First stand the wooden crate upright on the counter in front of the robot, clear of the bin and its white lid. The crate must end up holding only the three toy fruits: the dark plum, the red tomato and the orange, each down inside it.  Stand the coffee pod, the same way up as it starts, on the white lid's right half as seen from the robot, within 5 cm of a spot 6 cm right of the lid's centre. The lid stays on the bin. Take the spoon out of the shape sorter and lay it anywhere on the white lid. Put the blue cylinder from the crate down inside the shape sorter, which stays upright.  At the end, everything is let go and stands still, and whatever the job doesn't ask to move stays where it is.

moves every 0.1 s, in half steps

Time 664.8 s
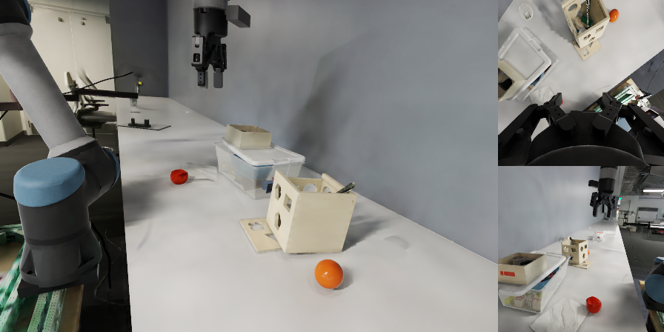C518 R474511417504600501473502404085

R503504515500496500500
R505508529500494500500
R513518572500486502500
R518526601499480504500
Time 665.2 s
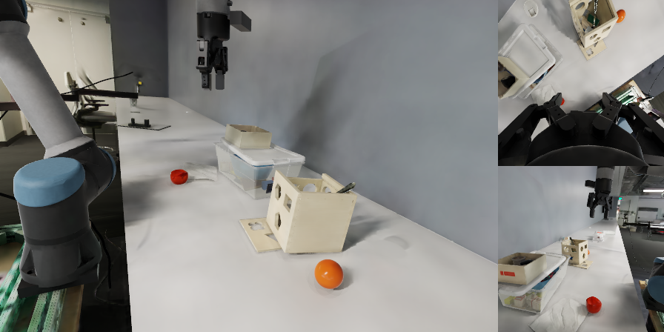C518 R476513425504600501479502402085

R522534632499472504460
R523536639499470504460
R524536645501468504460
R526538645501468504464
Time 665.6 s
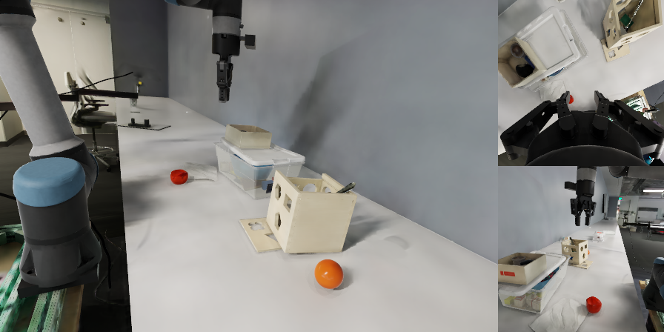C518 R480519450501600502498502400048

R525538647499468504480
R523538647499470504488
R523538647499470506500
R524538645501470504500
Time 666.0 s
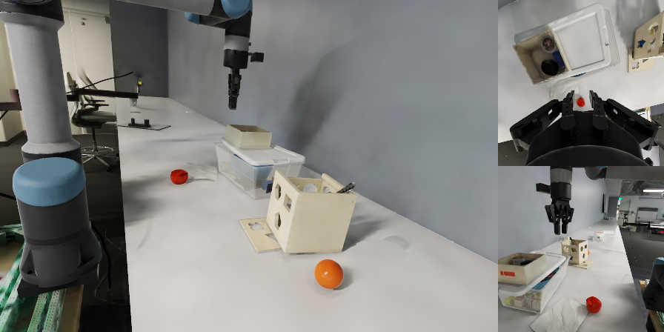C518 R485526477498600502517502401032

R525538647499468504500
R524538645499468504500
R524538643499470506500
R521538638499470504500
